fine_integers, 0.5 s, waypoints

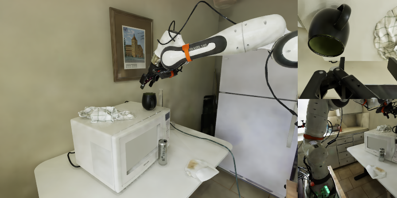R 809 84 482, 58 -3 -82, -4 100 -6, 74. Camera 188 700 608, 68 -70 -23, -72 -70 -1
80928,8389,48231,-758,25273,-635,7416

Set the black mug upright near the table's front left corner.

81474,-1589,47731,-701,25423,-1960,7490
